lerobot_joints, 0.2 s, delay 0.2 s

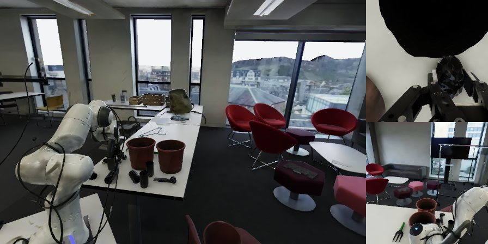R joints 55 53 6 -82 -13 131 36, 365 605 14, 5 -9 -99, -53 84 -10, 37. Camera 38 -740 735, 56 78 -28, 82 -57 3
{"j1.pos": 55.4, "j2.pos": 52.6, "j3.pos": 6.2, "j4.pos": -82.0, "j5.pos": -13.0, "j6.pos": 131.4, "j7.pos": 36.4, "grip.pos": 43}

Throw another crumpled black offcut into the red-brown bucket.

{"j1.pos": 60.7, "j2.pos": 41.6, "j3.pos": -0.2, "j4.pos": -94.2, "j5.pos": -20.7, "j6.pos": 136.6, "j7.pos": 50.0, "grip.pos": 0}
